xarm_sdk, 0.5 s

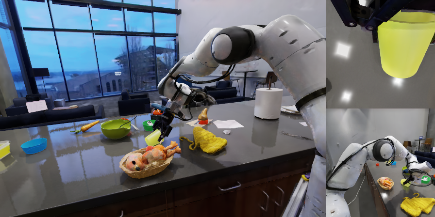R 687 7 37, 11 61 -78, -99 16 -2, 74. Camera 37 500 424, 73 -63 -26, -66 -75 -6
arm.set_servo_cartesian([686.7, 7.3, 36.5, -178.8, 38.4, -98.4])
arm.set_gripper_position(716)

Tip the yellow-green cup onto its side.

arm.set_servo_cartesian([687.0, 17.0, 29.6, -179.8, 45.6, -97.9])
arm.set_gripper_position(383)
